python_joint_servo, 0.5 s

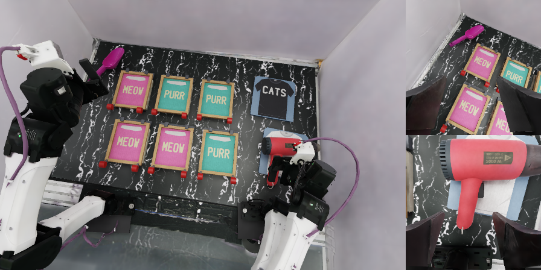R joints -28 30 30 -52 -20 -21, 159 -343 105, 67 1 -74, 0 -100 -1, 87. L joints -11 69 83 -40 -28 -17, 340 306 347, 87 31 -39, 36 -93 6, 87. Camera 38 -43 856, 30 0 -95, 4 -100 1
right.servo_j([-0.491, 0.527, 0.519, -0.907, -0.343, -0.359])
right.gripper.move(0.087)
left.servo_j([-0.190, 1.196, 1.449, -0.705, -0.485, -0.288])
left.gripper.move(0.087)

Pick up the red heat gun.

right.servo_j([-0.495, 0.531, 0.521, -0.887, -0.355, -0.366])
